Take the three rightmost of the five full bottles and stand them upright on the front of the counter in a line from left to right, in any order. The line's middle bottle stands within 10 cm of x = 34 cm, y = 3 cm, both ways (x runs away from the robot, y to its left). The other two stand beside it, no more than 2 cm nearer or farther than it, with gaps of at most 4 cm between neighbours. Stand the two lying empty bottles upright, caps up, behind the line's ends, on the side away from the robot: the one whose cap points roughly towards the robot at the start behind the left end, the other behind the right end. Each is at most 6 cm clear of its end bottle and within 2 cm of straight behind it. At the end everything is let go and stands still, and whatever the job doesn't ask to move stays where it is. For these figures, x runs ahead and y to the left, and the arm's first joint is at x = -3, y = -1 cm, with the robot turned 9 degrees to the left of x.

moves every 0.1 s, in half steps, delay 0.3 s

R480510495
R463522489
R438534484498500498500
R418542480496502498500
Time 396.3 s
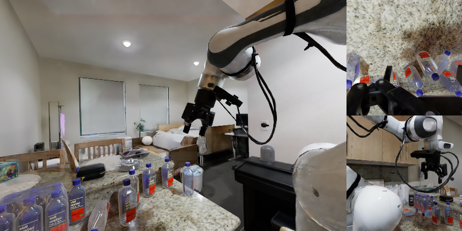C501 R517524377467594504428478434087e614471282

R406546476495504495500
R402548477493504493500
R402548477493506491500
R402546479491506491500
R402542481491506491500
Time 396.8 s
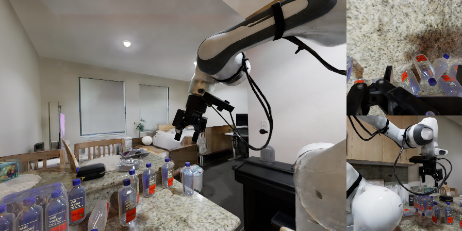C501 R506531373471596503427480434087e610467286

R400538481491506493500
R395536483491506493500
R396536481491506491500
R394538480491506491500
R394538480489504491500
